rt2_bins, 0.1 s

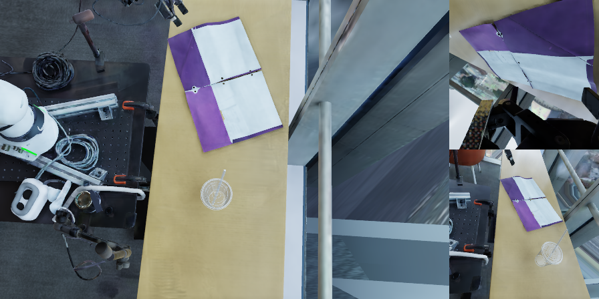R 450 433 127, 60 -45 -66, 9 86 -50, 88. Camera 650 -336 1317, -2 26 -97, 100 8 0

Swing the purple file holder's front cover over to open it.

1 128 128 128 128 128 128 1
